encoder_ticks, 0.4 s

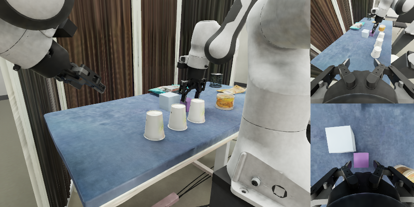R joints 70 23 -29 -138 16 166 -17, 429 58 55, 18 0 -98, 0 -100 0, 74. L joints 48 9 11 -131 -44 102 102, 342 519 189, 36 -68 -63, -89 -46 0, 80. Camera -152 632 302, 79 -52 -32, -55 -84 0
2841,2310,1715,478,2229,3932,1858,74,2597,2155,2175,563,1547,3207,3204,80

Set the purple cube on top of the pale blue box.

2839,2344,1722,493,2234,3959,1864,44,2597,2155,2175,563,1547,3207,3204,80
